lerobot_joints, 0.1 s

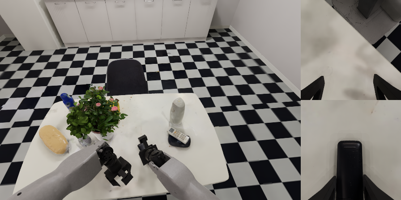R joints -7 -11 45 84 -26 -43 -16, 498 93 25, 51 32 -80, 51 -86 -2, 37. L joints 11 50 -48 -100 -24 -9 75, 349 191 64, -28 -31 -91, -75 66 0, 66. Torso joints -190. Base. Camera 159 59 862, 66 0 -75, 0 -100 0
{"right_j1.pos": -6.7, "right_j2.pos": -11.0, "right_j3.pos": 45.1, "right_j4.pos": 84.4, "right_j5.pos": -26.3, "right_j6.pos": -43.1, "right_j7.pos": -16.0, "right_grip.pos": 41, "left_j1.pos": 11.5, "left_j2.pos": 49.8, "left_j3.pos": -47.5, "left_j4.pos": -100.3, "left_j5.pos": -24.0, "left_j6.pos": -8.7, "left_j7.pos": 74.7, "left_grip.pos": 74, "t1.pos": -189.5, "forward.pos": 0.0, "left.pos": 0.0, "turn_left.pos": 0.0}

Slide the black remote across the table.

{"right_j1.pos": -8.7, "right_j2.pos": -17.1, "right_j3.pos": 48.2, "right_j4.pos": 87.0, "right_j5.pos": -25.4, "right_j6.pos": -43.1, "right_j7.pos": -8.7, "right_grip.pos": 0, "left_j1.pos": 11.5, "left_j2.pos": 49.8, "left_j3.pos": -47.5, "left_j4.pos": -100.3, "left_j5.pos": -24.0, "left_j6.pos": -8.7, "left_j7.pos": 74.7, "left_grip.pos": 74, "t1.pos": -189.5, "forward.pos": 0.0, "left.pos": 0.0, "turn_left.pos": 0.0}
